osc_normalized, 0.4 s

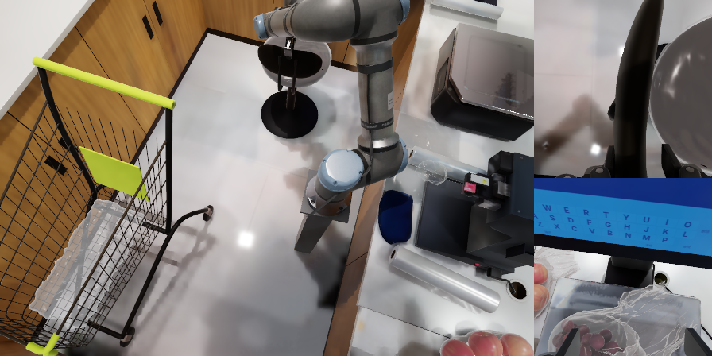R 380 -385 411, 48 1 -88, 1 -100 0, 87. L -258 941 -23, 0 -1 -100, 2 100 -1, 43. Camera -113 -96 1048, -9 39 -92, 97 23 0

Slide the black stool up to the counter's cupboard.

[0.000, 0.000, 0.000, 0.000, 0.000, 0.000, -0.99, 0.001, 0.006, -0.001, 0.000, -0.005, -0.009, -0.88]
